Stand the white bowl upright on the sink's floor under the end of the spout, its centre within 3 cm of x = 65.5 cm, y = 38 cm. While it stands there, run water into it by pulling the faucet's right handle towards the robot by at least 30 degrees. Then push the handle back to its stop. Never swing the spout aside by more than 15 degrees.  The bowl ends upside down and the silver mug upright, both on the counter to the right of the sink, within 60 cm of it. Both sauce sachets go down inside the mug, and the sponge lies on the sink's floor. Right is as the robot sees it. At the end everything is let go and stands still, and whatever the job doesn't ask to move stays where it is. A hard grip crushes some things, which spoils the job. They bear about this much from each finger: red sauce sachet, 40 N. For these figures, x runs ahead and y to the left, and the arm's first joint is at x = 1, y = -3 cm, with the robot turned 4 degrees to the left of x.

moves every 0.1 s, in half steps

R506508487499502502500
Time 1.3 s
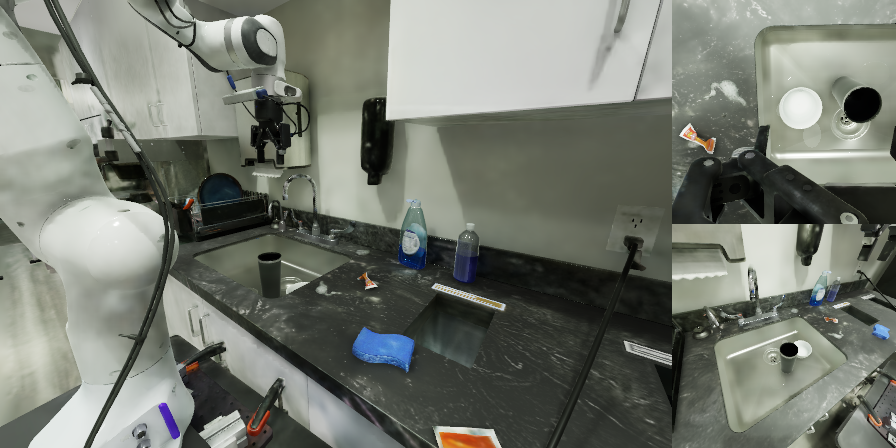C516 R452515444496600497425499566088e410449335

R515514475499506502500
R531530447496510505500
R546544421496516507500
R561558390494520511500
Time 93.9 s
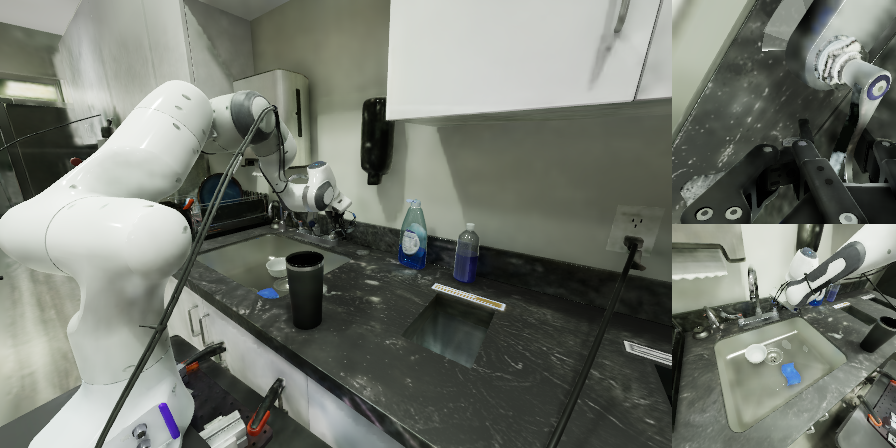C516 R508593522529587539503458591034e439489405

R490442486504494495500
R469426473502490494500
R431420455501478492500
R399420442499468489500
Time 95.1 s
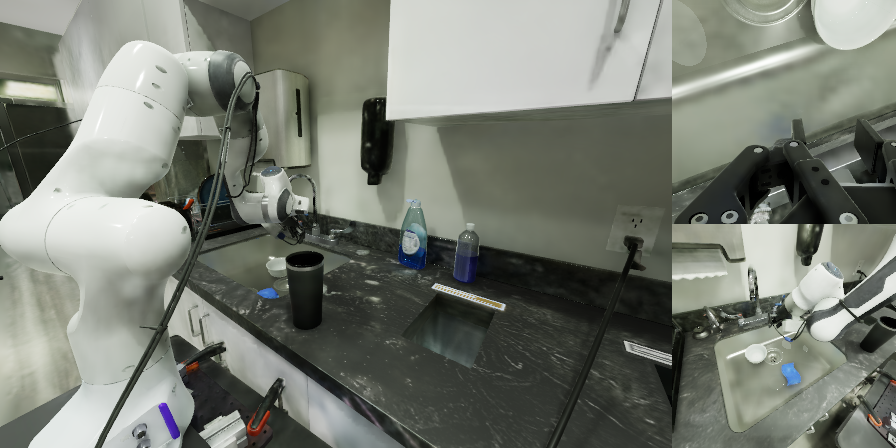C516 R457594513511583555432466565044e434474394

R469600540519428481500
R484610554521430482500
R495598564522442486500
R501584570523450489500
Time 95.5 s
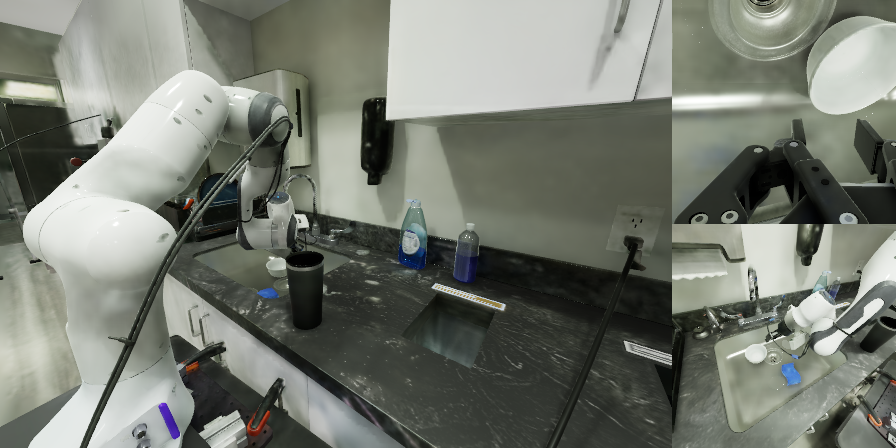C516 R449611515496579561411469534044e448487400

R510556565520466492500
R515534556516478495500
R523510544512488496500
R524496534510496497500
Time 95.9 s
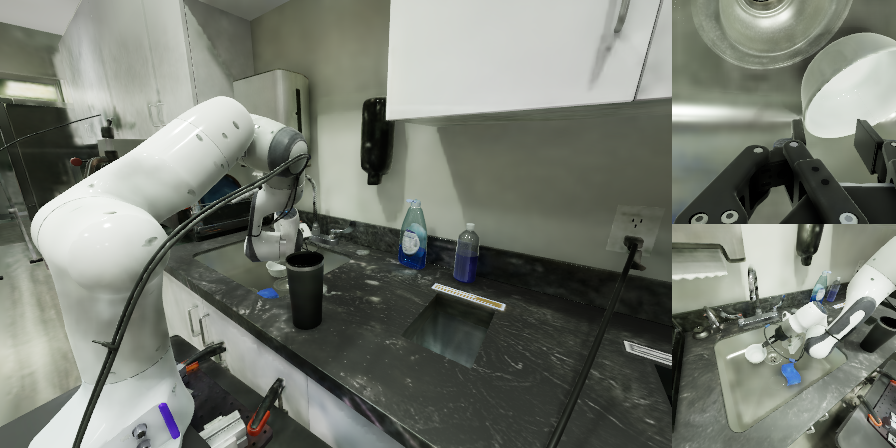C516 R447619520488576564407469520044e457499402

R528490524508500496500
R528488518506502496500
R526488515
R527490514
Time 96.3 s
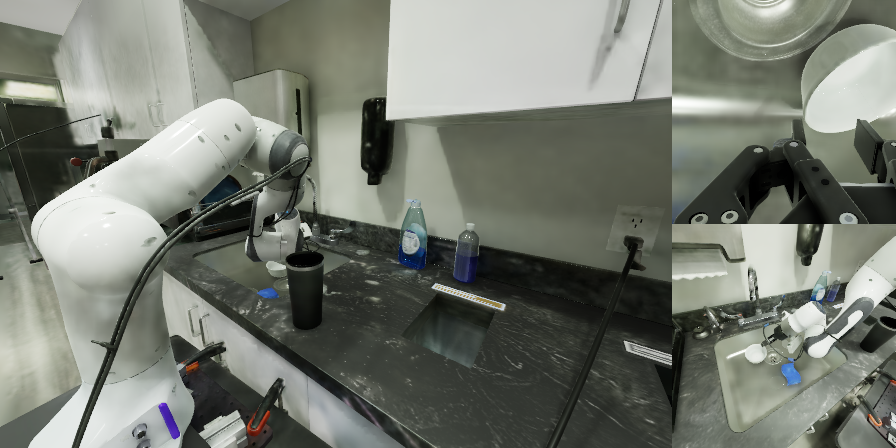C516 R448618522488575565407469519044e457500402

R524492510
R519498506
R512502502
R506502500
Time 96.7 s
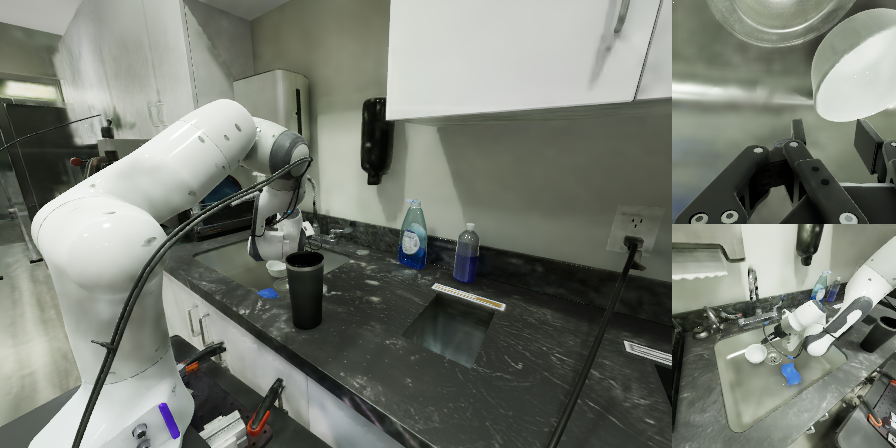C516 R451617523490574566407470519044e458500402

hold
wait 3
R497508503
R496516507
R494532513
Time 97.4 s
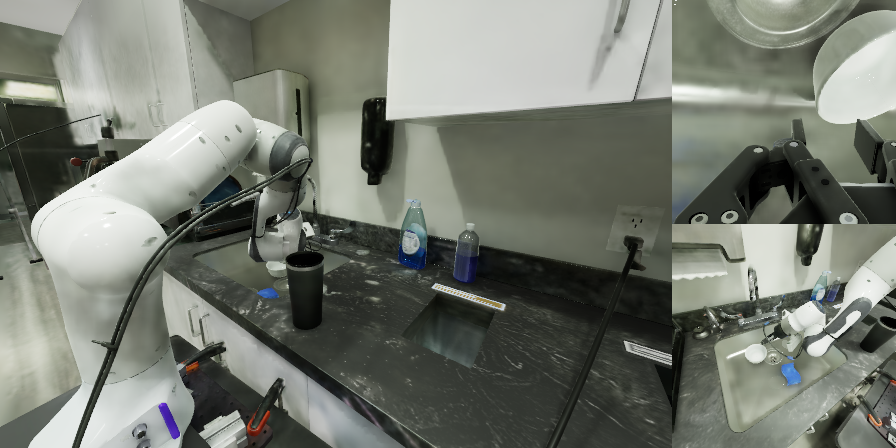C516 R451618523490574566406470519044e457502403

R492544518
R491554520
R490560522
R491552520
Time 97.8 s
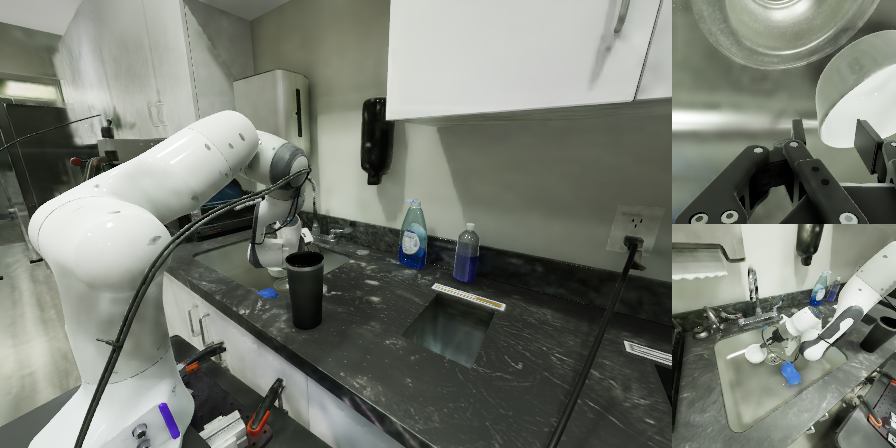C516 R449625524489575566406470518044e456507405

R494544517
R497530514
R501518511
R503508510
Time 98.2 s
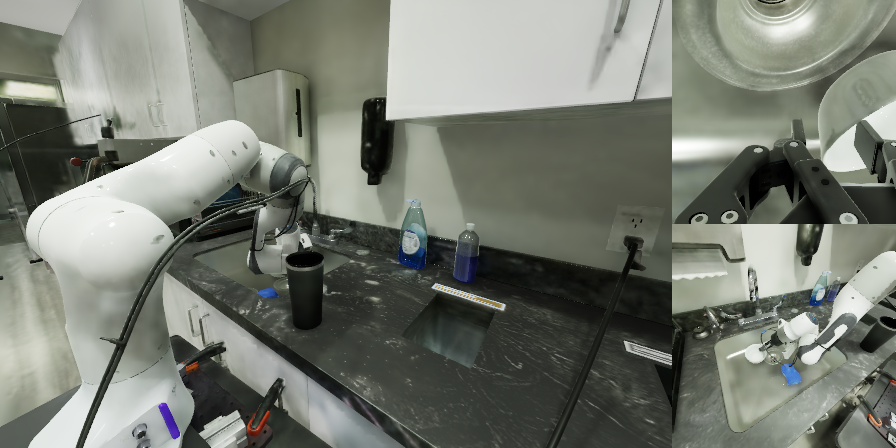C516 R447630526489574566406470518044e455512407

R504504508
R504502506
R505502504
R504502501499502502460
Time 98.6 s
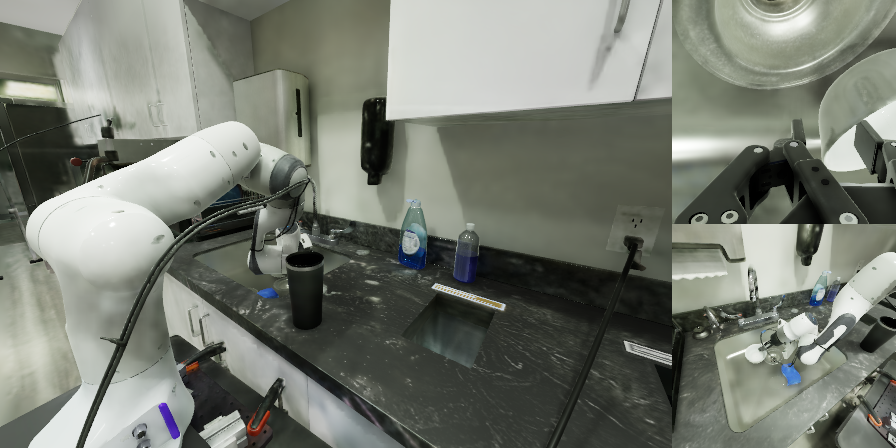C516 R448630526489574566406470518043e455513408

R504502501499502502460
R502502501499502502460
R500500500499502502469
R497500501499500502479
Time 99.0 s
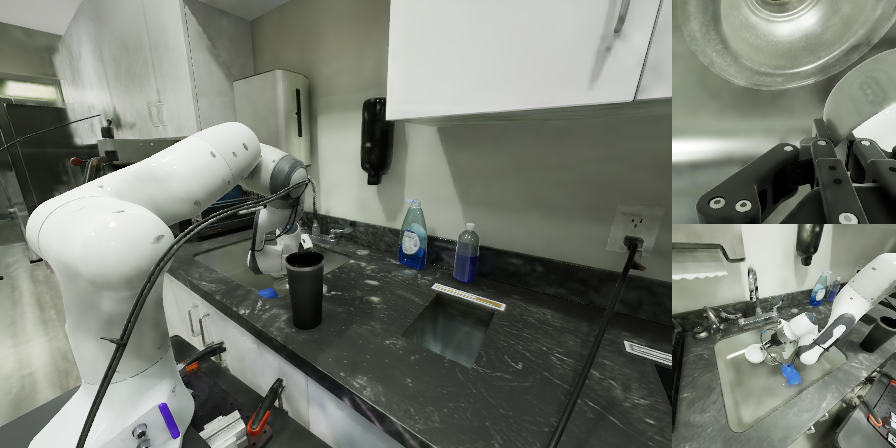C516 R448631526490574566406470519010e455513408

R496498501499500502488
R496498501499500502493
R498498499500500500493
R500498500500500500493
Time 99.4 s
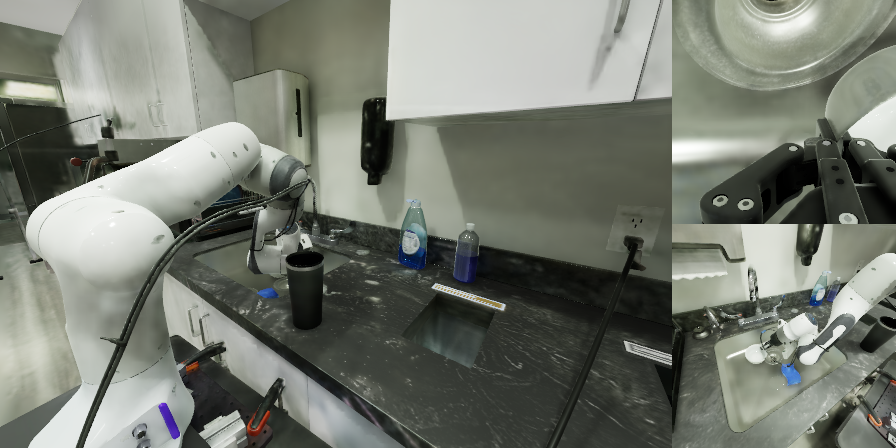C516 R448631527489574566407470519007e455512408

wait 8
R500488494496500499493
R498476489
R498450470488498492493
R495424452481496487493
R496400420466492476493
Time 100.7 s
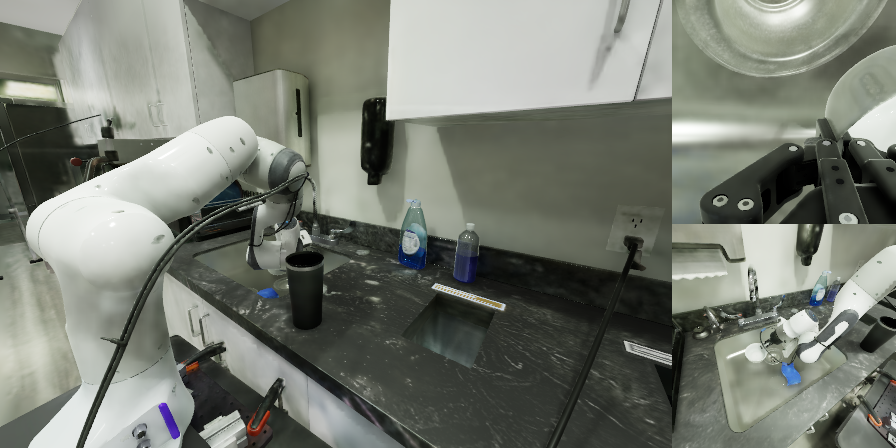C516 R448628526490575565406471518007e455509407

R500382394454490467493
R510378366443490457493
R518378348438490451493
R524384337433490448493
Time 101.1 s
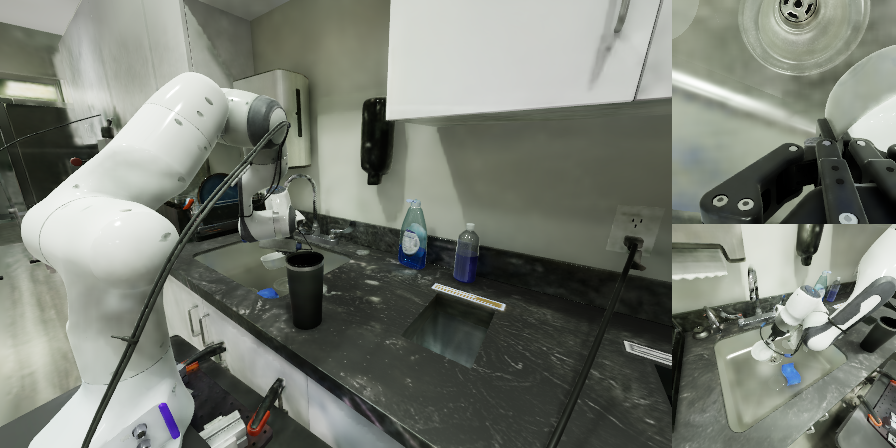C516 R448612513502591542401496514007e444484399

R527392336434490446493
R532398344434488446493
R539404355435486444493
R547408375437486443493
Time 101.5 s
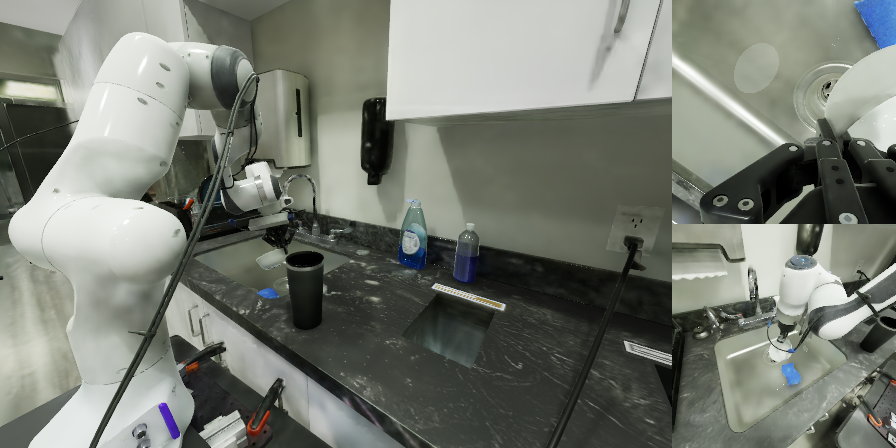C516 R450599492524597509403524503007e432469390

R555410394437486443493
R562414418437484443493
R569414441439484443493
R571416459440484441493
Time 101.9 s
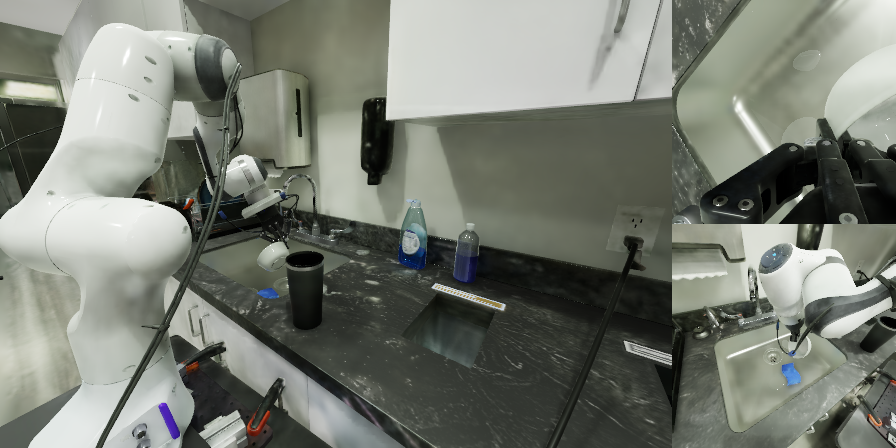C516 R455587476548585480413545482007e425467389

R574420470440484441493
R572426476438484441493
R570428480438484441493
R577430480438484441493
